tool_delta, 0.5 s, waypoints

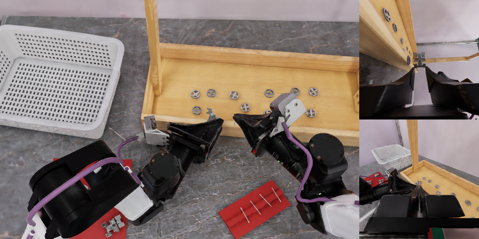R 124 682 370, -65 0 76, 76 0 65, 0. L 79 756 388, 46 2 89, 1 -100 2, 31. Camera 841, 0 88 47, 100 0 0

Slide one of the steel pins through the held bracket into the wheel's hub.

R500500500500500500499 L498493507500499500469
